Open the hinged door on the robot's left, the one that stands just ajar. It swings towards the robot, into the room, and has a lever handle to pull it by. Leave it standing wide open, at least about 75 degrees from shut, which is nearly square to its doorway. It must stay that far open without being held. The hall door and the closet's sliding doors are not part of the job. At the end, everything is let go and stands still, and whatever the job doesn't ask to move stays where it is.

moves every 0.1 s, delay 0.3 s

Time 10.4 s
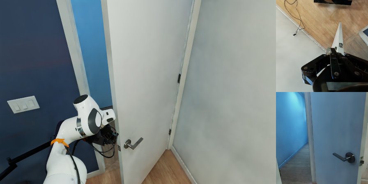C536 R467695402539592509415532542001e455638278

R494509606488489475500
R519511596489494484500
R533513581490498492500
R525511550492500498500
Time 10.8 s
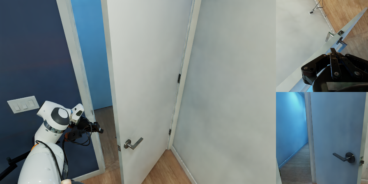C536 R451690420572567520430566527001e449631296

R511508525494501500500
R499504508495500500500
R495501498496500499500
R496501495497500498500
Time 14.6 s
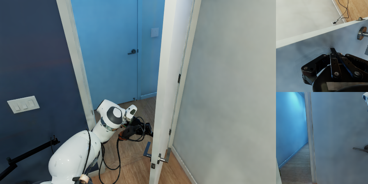C536 R528692410581558491446580526001e449629301

R580507480499507501500
R581507484499507501500
R582506491499507501500
R583506495499507501500
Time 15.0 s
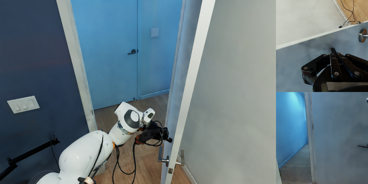C536 R551692400581556483450582528001e450627305

R582507499499507501500
R581507502499506501500
R577507505500506501500
R574506507500505501500
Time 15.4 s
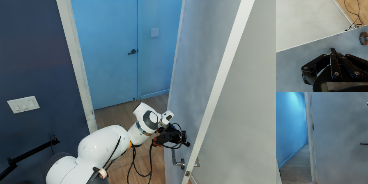C536 R574692394580555475453583530001e458624315

R569506509500505501500
R565505511500504500500
R559504512500504500500
R555504512500504500500
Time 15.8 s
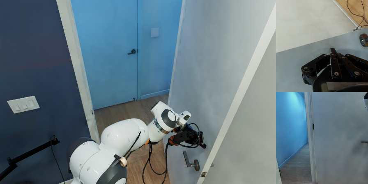C536 R592692393578554468455584532001e469623325

R550503511500503500500
R546502509500503500500
R540501508499503500500
R535501508499503500500
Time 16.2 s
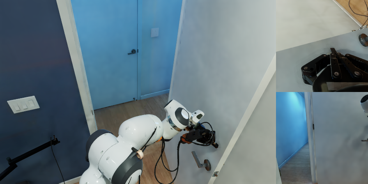C536 R611693394576554463457584533001e482625334

R530501507
R526501507500502499500
R506497507500502500518
R488492507500501500518
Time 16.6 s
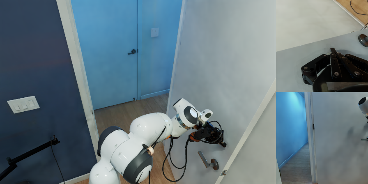C536 R622693396575553460458584534001e490627340

R466486509500500500540
R449482510501500500534
R437480508502500500540
R431481505503500501540
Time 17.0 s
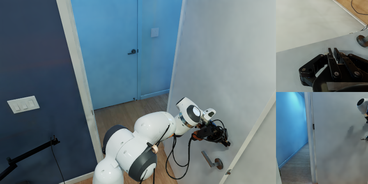C536 R625693397574552458459585533018e493629343

R437486500503501501540
R445490497504501502537
R462498494504501502528
R476503493504501502518
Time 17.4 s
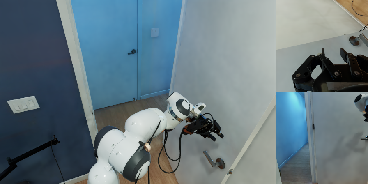C536 R611686402575551458460586531056e487626340

R485507493504502501508
R489508494504502502500
R490508496504502501500
R490507496504502501500
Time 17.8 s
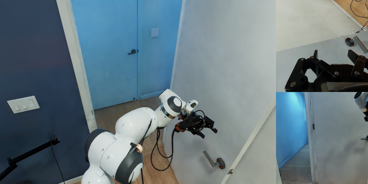C536 R602682402576551459459586531088e481625336

R492505497503501501500
R493503498
R496501499
hold
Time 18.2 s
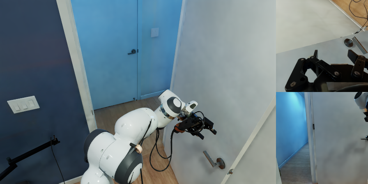C536 R601684402575552458459585533088e480625336

hold
R502501502
R503501503
R502501503
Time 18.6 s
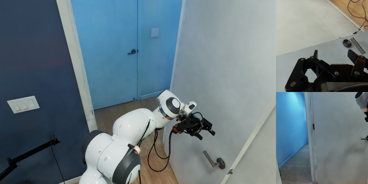C536 R599684401574553458459585534088e479624334

R502501503
R502501502
R502501502
R502501501
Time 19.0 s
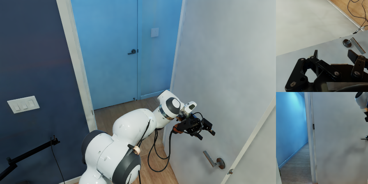C536 R599684401574553459459584534088e479624334

hold
hold
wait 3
R501498501
R501498501
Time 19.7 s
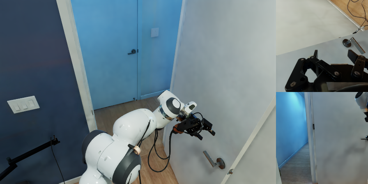C536 R599684401574553459459584534088e479624334

R501498501
R501498501
R501498501
hold
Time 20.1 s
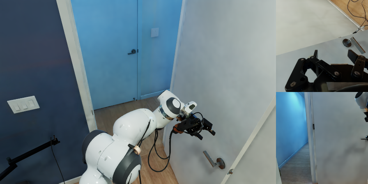C536 R599684401574553459459584534088e479624335

done
